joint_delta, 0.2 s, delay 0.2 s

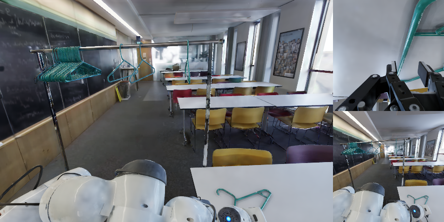R joints -81 62 38 -107 -39 189 -22, 596 -433 45, 70 -8 -71, 11 99 0, 38. Camera -49 -525 772, 71 64 -31, 66 -75 -3

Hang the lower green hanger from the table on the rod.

R517547488539500510484499
